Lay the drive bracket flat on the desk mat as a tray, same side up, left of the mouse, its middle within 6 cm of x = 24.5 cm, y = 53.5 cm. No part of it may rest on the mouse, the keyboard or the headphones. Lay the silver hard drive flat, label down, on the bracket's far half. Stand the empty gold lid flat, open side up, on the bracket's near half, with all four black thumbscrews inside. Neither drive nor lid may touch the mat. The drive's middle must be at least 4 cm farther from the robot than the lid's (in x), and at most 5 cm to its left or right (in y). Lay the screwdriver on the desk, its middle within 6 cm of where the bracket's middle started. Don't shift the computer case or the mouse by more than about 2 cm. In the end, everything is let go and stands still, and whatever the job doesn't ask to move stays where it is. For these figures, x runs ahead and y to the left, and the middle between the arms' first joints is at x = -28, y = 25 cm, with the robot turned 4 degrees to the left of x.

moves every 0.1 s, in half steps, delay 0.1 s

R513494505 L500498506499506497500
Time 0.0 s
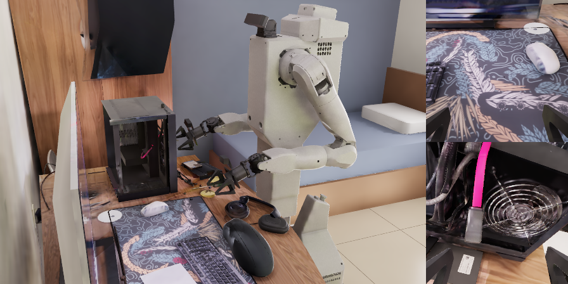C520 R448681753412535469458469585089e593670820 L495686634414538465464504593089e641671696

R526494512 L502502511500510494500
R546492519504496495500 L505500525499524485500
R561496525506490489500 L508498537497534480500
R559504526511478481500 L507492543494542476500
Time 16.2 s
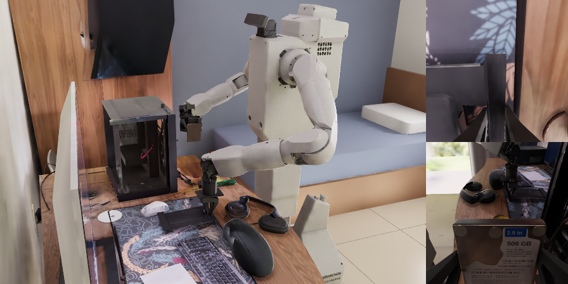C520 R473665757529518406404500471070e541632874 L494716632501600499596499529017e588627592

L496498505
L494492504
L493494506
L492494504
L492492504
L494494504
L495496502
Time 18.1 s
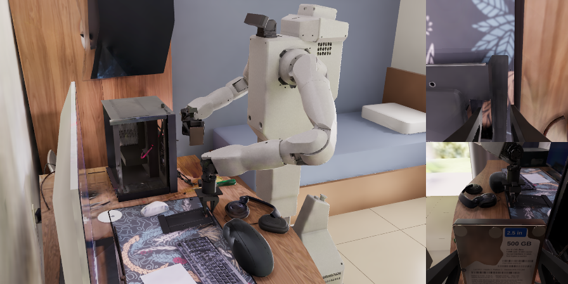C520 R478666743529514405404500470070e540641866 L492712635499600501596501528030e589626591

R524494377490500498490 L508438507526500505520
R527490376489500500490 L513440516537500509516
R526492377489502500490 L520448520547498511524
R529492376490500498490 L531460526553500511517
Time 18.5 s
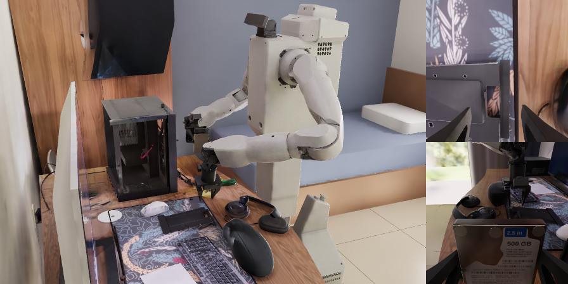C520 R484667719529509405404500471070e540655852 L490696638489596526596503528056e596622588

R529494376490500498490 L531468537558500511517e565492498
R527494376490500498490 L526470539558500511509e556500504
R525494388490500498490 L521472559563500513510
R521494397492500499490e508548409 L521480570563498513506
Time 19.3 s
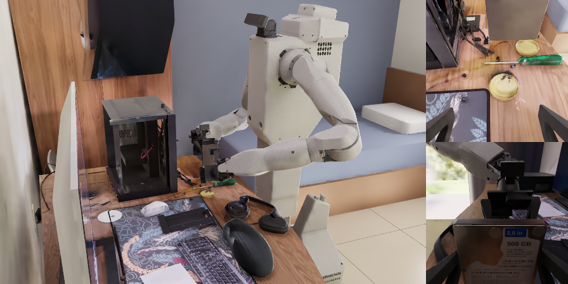C520 R494666684530499405405499470070e541672825 L494679662474539588596503528083e610626591

L510484572555500512506
L511486568552500511500e509570546
L506492547536500507500e507556539
L505500534525500503500
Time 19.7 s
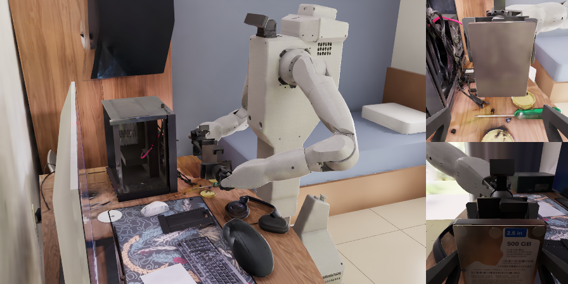C520 R494666685530500404404499470070e541672825 L495674674471505596596502529088e611635597

L508504518511502500500
L501504503
L501506498
L503504499
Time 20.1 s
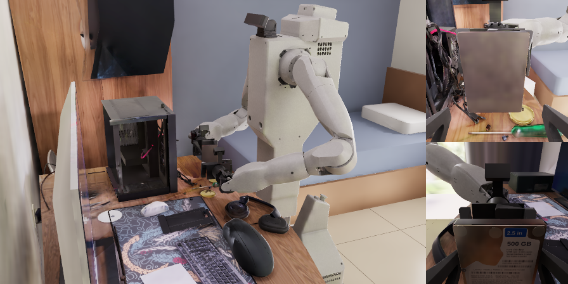C520 R493666684529500404404499471070e541672825 L496674677472500596596501528088e611639600

L501504498
L501504498
L501504498
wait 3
L499502508
L497502514
L492502527
L487502540
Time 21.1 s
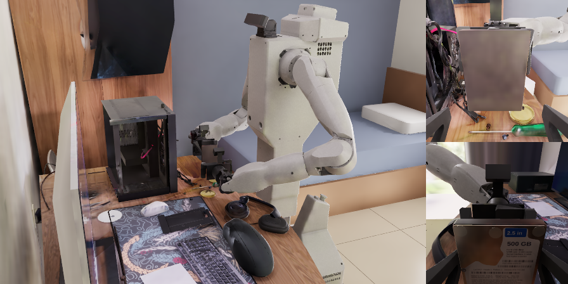C520 R493666684529500404404499471070e541672825 L495675678472501596596500528088e610640601

L486500544
L488496543
L491496529
L495496519
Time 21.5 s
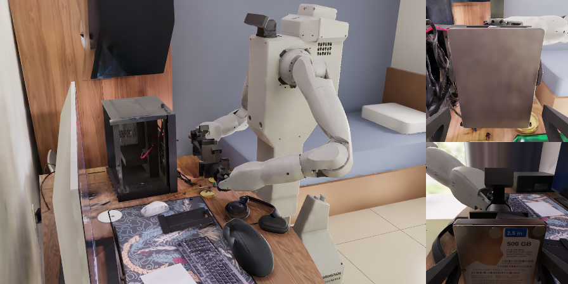C520 R493666684529500404404499471070e541672825 L493675685472500596596500528088e608643603

L497498509500500500460
L498498506500500500460
L499498504499500502460
L500498504499500502460
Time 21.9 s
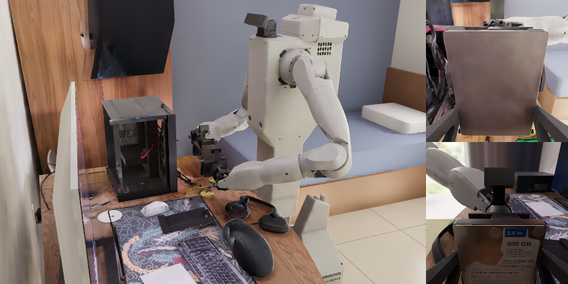C520 R493666684529500404404499471070e541672825 L493675685472501596596500528070e608644603

L500498504500500500460
L499498504500500500460
L499498504
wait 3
R500500500500500500520
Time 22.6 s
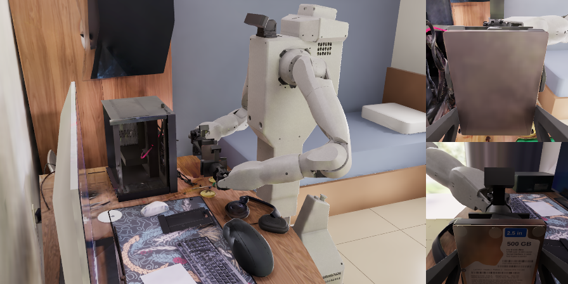C520 R493667685529500404404499471070e541672825 L493675686472501596596500528070e607644603

R501500498500500500520
R503500499500500500518
hold
L501500496
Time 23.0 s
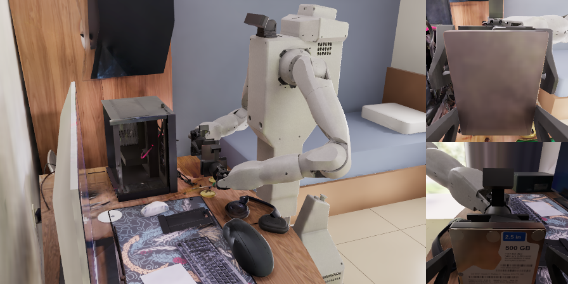C520 R493666685529500404404499471088e541672825 L493676687472501596596500528070e607644603

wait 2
R499500504 L504502482
R498500506 L507502469
R495500513 L505510440488498498490
R494500517 L497516416477498494490
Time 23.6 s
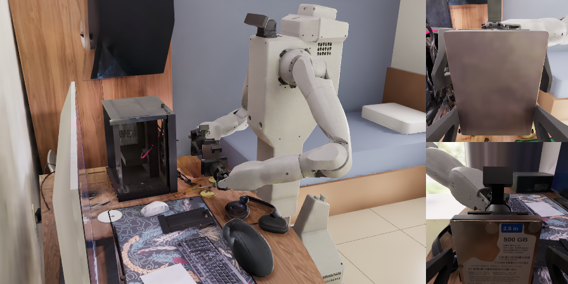C520 R493666685529500404404499471088e541672826 L494675683472501596596500528070e608641601

R491500524 L483524402460500487490
R494504528502498501500 L465526398448498485490
R502508529510490508500 L451520401443498487490
R505512527517482513500 L449520407441500487490
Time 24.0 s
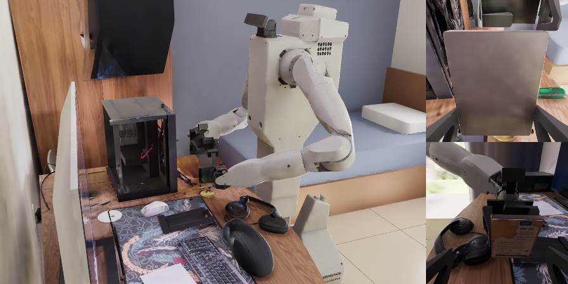C520 R493667689532502405405499468088e538670829 L489681664474536590596500528070e605633595

R509518529528474523500 L451522409440500484490
R507520528534468530500 L450522411442500485490e450490492
R509518529535462532500 L448518410442500485490e444494496
R505518527537462533500 L445520413442498485490
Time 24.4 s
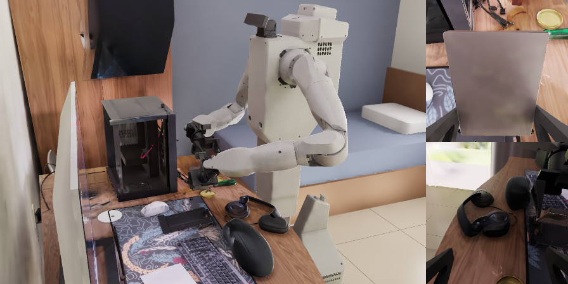C520 R498672695550529418416493446088e526664832 L481688645481573565596500528070e596629592

R505518525537464533500 L444518415442500485490
R509518527536462535500 L442516415441500487490
R509518527536460535500 L433520411441498487490
R507518526536462535500 L428524412444498485490
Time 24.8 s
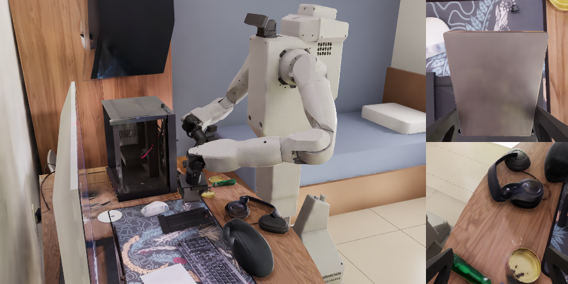C520 R502678700560559446436494423088e510658830 L472695628492595530596500528070e582628593

R507520522531460537492 L423536425453500489490
R508522518526458539492 L421544437462500492490
R510526512514460542484 L439552458476498495490
R515526506506458543489e446466478 L460556477484498496490
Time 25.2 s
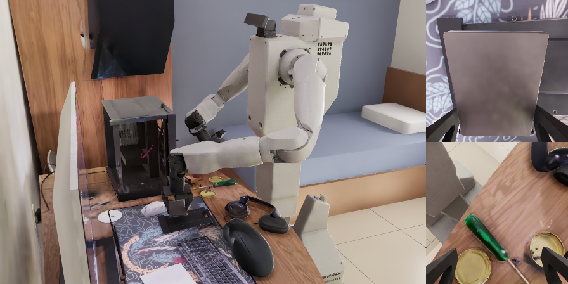C520 R504685705551583476462496408075e497652825 L459704614499600502596500528070e567629597

R521532508506456543485e446464480 L479550492492500497490
R518536509507452545490e450468475 L495544496e490526522
R509530505504454546485 L499526497e499520515
R512528502501456543490 L500514496
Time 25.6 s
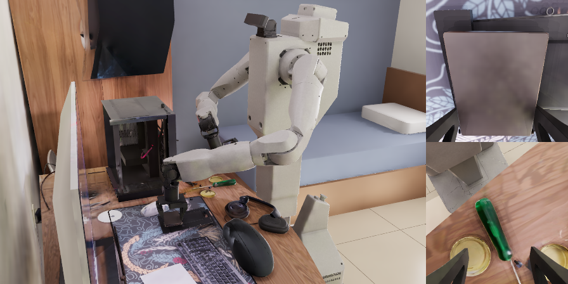C520 R509694708528596493495494400054e490648820 L457712614500600500596500528070e562632601

R521532501502458539488 L501508496
R524538505504460536493e467480469 L500504494
R516538502503470527500e467478473 L500502494
R497532497500478523500 L500502496
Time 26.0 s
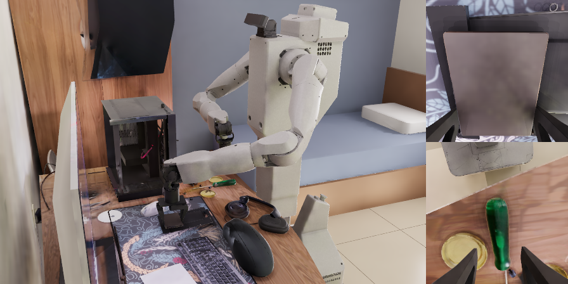C520 R516703710506600501523500403042e486647815 L457713614500600500596500528070e562633602

R488520493497490514500 L500502496
R496518499 L500502496
R499514502 L500502496
R501508503 L500502496
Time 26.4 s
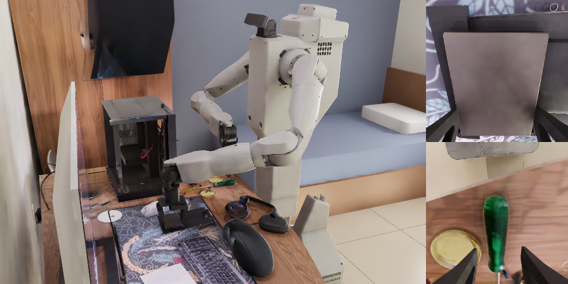C520 R514705709500600499527499404042e484645813 L457713613500600500596500528070e562633602

hold
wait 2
R497508501
R497516501
R496530500 L500496500500500500517
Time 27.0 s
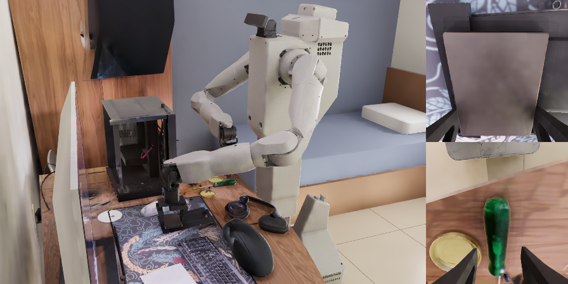C520 R514707709500600499527499404042e485646813 L457713613500600499596500528070e562633602

R497538503 L500492500500500500517
R499540504 L500464500500500500515
R499536502 L501438503
R500524500 L498430499
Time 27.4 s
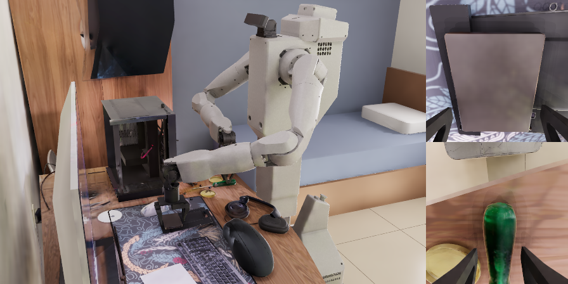C520 R513714709500600499527499404042e486647814 L458709614501600499596499528085e562632601

R500516500 L496438494
R501508498502500501460 L503468499
R501502498502500501460e509510499 L505490504
R501500498500500500473e508508501 L507502505
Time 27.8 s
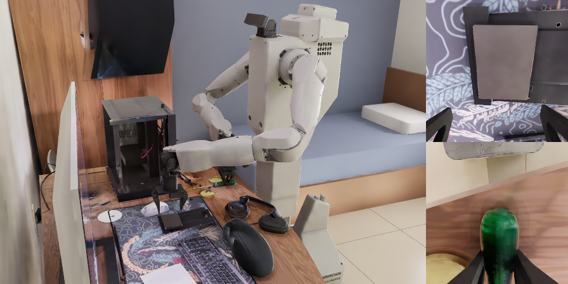C520 R513716709500600500527500404024e487648813 L455700612498600499596502528085e562628599

R502502501500500500477 L509504505
R499500502500500500477 L506502507
R497500501500500500477 L505502504
hold
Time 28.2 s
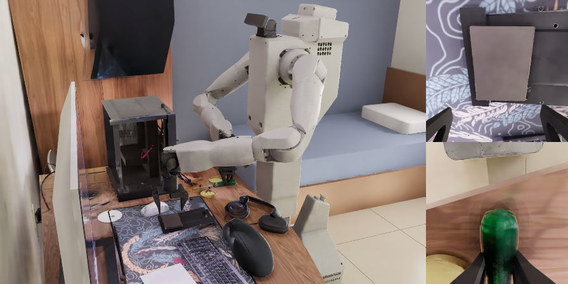C520 R513716709500600500527500404024e488649813 L456700613499600499596501528085e563628598

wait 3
R500490500 L502500505
R500480500 L504500508500504500500
R495460509500506500490 L517498530500518500489
R490442515500510500490 L529498549500530500489
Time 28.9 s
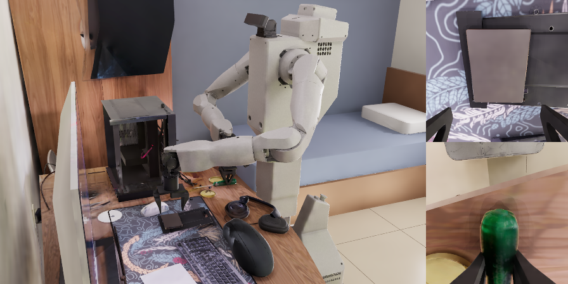C520 R514713709501600500527500404024e488648815 L457700615499600499597501524080e564628598

R469436544499524502490 L544498578500546500483
R458440568499536502490 L553498594500556500490
R446460599502544501490 L559496605500562500485
R440480614503548499490e512434617 L559494605500562500490
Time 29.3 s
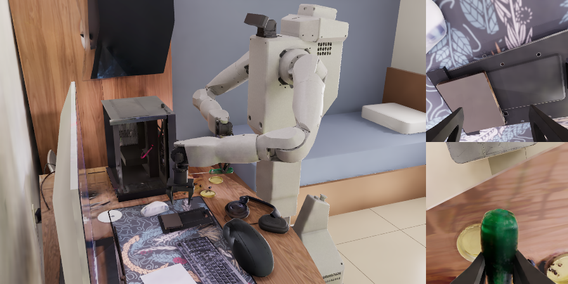C520 R506701720499600499506499400024e487641826 L468700634500600500599500486059e568628596

R438498622503548499490e524430624 L557492604500562500484
R428508631502548501490e536426627 L557492604499560502489
R429522623501544503490e545436615 L555492606499562502484
R437536619502540501490e548444601 L557492606500562500490
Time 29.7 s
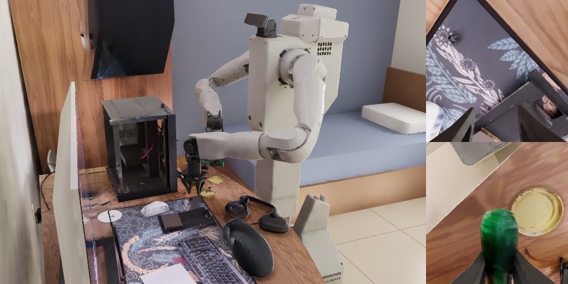C520 R495701738499600499480498402024e491632844 L481700655500600500583500445037e569628596

R460552592503530499490e541468568 L553494609501558503488
R475562561504518500490 L547490615501556503493
R494554521503506499490 L547496620501542503500
R504542500 L544500623501528503500
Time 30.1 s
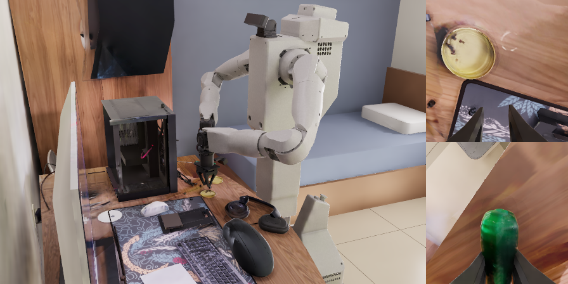C520 R489712751500600501466501406024e497627854 L493700676500600499558499418024e566632599

R504528495 L541506626502514501500
R503516497 L543512631502506501500
R501506498 L543516627
L540518622
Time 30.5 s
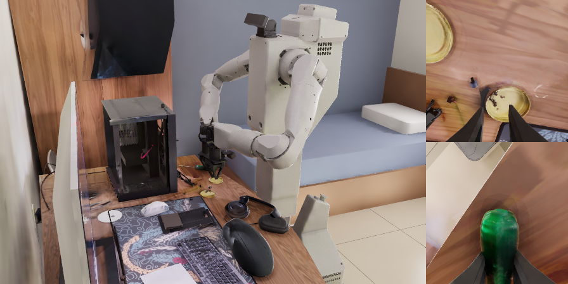C520 R489715751500600501466501406024e498629853 L501702699499600499553499416024e560639608

L528524591e463528548
L518528566e470518536
L502522530
L487516506
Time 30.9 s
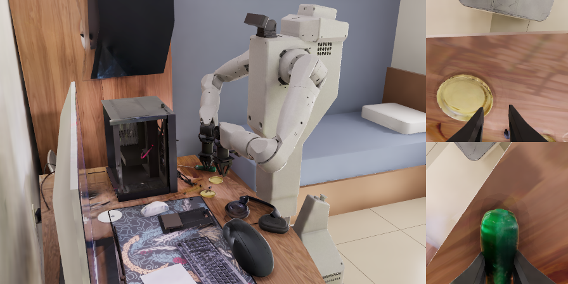C520 R489715750500600500466500406024e498629853 L508707714501600499552499414024e555645616

L489510500
L491504501
L493500502
L494500500
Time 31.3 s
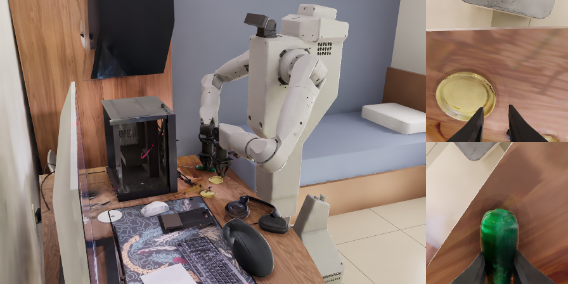C520 R490715750500600500466500406024e498629853 L507708713500600499552499415024e554646616

L494502500
L496502500
hold
hold
hold
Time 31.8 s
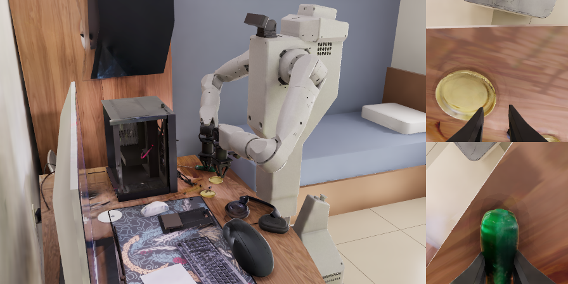C520 R490715750500600500466500406024e498629853 L506709713499600499553500415024e554646617

R502500501500500500505 L499506502
L499512504
R499498502500502500519 L499524504
R499496502500502500518 L500534506
R500472500500500500512 L503534503
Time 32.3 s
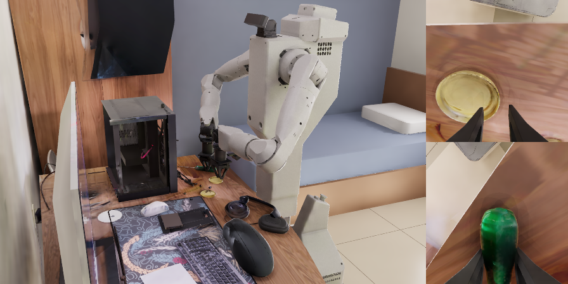C520 R490716750500600500466500406039e498628854 L505712713499600499553500415024e555647618

R500448500 L505530504
R496422516500500500518 L501520503
R485410529499502502518 L500512500
R484410556499502502531 L502506501501502498475e513512505
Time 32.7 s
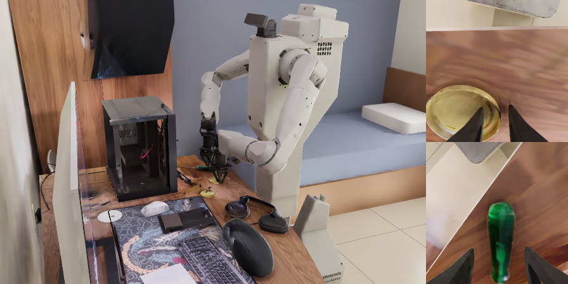C520 R491703752501600500467500406057e498624857 L505717714499600499553500415024e555648619

R487446546501502503522 L502504501501500498475e513512505
R489450558502502501512 L507506498501500498490
R493464536 L507504498
R494462534 L505504498
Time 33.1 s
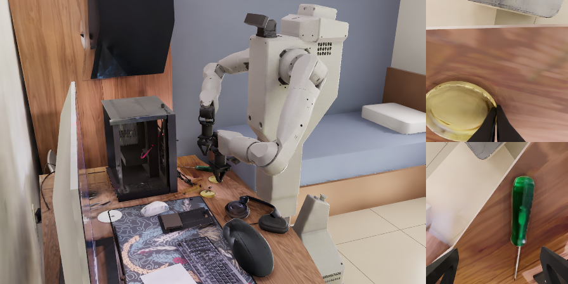C520 R490693761502600500466500406079e501614865 L505717714499600500552501415002e557649619

R489466534 L504502500
R494476521 L504502500
R495488509 L504502500
R497496501 L504502501
